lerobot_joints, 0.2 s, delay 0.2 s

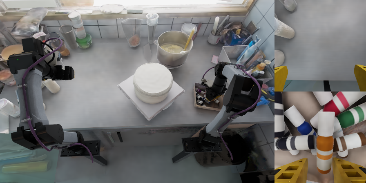R joints -19 104 72 -67 8 -41, 262 -453 59, -20 -8 -98, 39 -92 0, 31. L joints 13 78 99 -83 5 10, 277 388 306, 47 2 -88, 3 -100 -1, 93. Camera -176 32 882, 52 -2 -85, -3 -100 0
{"right_j1.pos": -19.0, "right_j2.pos": 104.2, "right_j3.pos": 71.8, "right_j4.pos": -67.0, "right_j5.pos": 8.1, "right_j6.pos": -41.3, "right_grip.pos": 33, "left_j1.pos": 12.9, "left_j2.pos": 77.8, "left_j3.pos": 98.7, "left_j4.pos": -83.5, "left_j5.pos": 5.1, "left_j6.pos": 10.3, "left_grip.pos": 100}

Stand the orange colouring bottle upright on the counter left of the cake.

{"right_j1.pos": -19.0, "right_j2.pos": 104.5, "right_j3.pos": 71.7, "right_j4.pos": -64.6, "right_j5.pos": 8.1, "right_j6.pos": -41.8, "right_grip.pos": 32, "left_j1.pos": 12.9, "left_j2.pos": 77.8, "left_j3.pos": 98.7, "left_j4.pos": -83.5, "left_j5.pos": 5.1, "left_j6.pos": 10.3, "left_grip.pos": 100}
